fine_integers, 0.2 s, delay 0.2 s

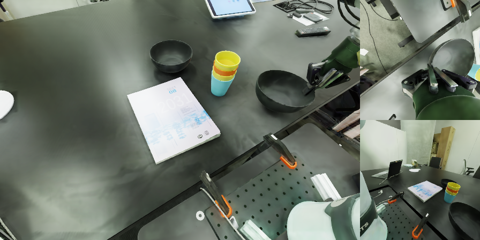R 289 -290 83, 9 22 -97, 52 82 24, 3. Camera 132 261 473, 50 -29 -82, -47 -88 2
28900,-29031,8313,8511,29758,3781,338

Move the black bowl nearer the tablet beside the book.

30031,-21351,7991,8666,29317,3576,0
